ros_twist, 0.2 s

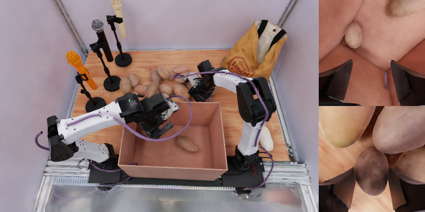R 345 -154 27, 18 26 -95, 83 -56 0, 62. L 105 92 182, 20 -27 -94, -81 -58 -1, 79. Camera -200 15 947, 48 6 -88, 3 -100 -5

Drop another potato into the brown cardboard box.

right_twist: {linear: {x: 0.005, y: 0.006, z: -0.004}, angular: {x: 0.01, y: -0.03, z: -0.01}}
right_gripper: {position: 0.022}
left_twist: {linear: {x: -0.009, y: -0.004, z: 0.074}, angular: {x: -0.08, y: -0.03, z: 0.07}}
left_gripper: {position: 0.062}
